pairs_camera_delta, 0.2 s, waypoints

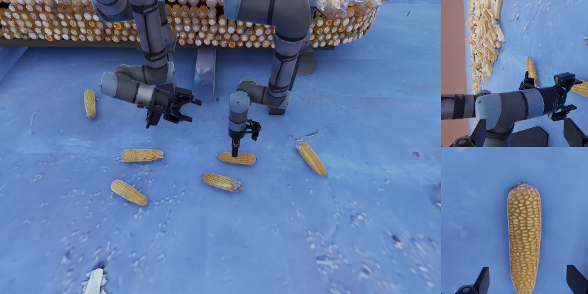R 69 10 1198, -1 61 80, -11 79 -60, 88. L -86 -127 925, 89 24 38, -45 56 69, 88. Camera 1047, 1 -61 -79

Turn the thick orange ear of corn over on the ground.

R: position x=-36 y=+49 z=-28 rotation rx=+0.0 ry=+2.1 rz=+2.8 | L: position x=+0 y=+0 z=+0 rotation rx=-0.1 ry=+0.0 rz=+0.0
